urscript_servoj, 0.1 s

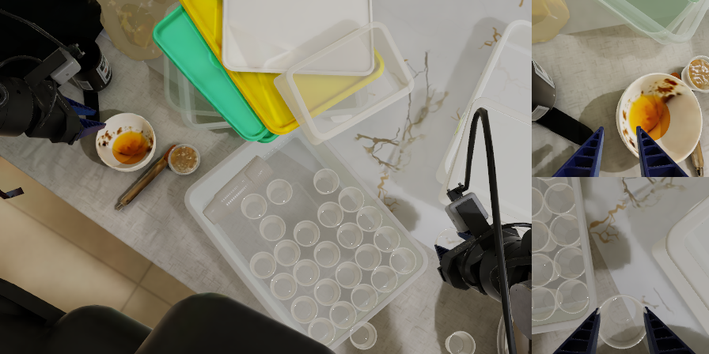R joints -36 -72 31 -112 -81 66 -108, 387 -223 109, 25 40 -88, 84 -54 0, 41. L joints 13 58 19 -103 88 67 119, 324 391 75, 44 -41 -80, -41 -88 22, 33. Camera 147 -19 1065, 21 10 -97, 44 -90 0
servoj([-0.6197, -1.2620, 0.5364, -1.9518, -1.4160, 1.1472, -1.8853]) # right
rq_move(155) # right
servoj([0.2327, 1.0084, 0.3387, -1.7935, 1.5305, 1.1776, 2.0832]) # left
rq_move(174) # left

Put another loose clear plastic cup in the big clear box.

servoj([-0.6853, -1.1995, 0.5777, -2.0457, -1.2780, 1.1913, -1.6162]) # right
rq_move(162) # right
rq_move(175) # left
